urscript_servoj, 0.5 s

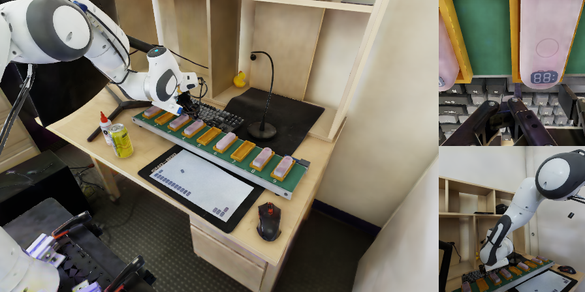R joints 23 53 -11 -89 2 164 17, 768 178 41, 40 -1 -92, 4 100 0, 46. Camera 86 -468 632, 62 45 -64, 58 -81 -1
servoj([0.4064, 0.9193, -0.1908, -1.5578, 0.0397, 2.8619, 0.3043])
rq_move(123)

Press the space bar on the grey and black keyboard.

servoj([0.4348, 0.8589, -0.2170, -1.6023, 0.0237, 2.8633, 0.3236])
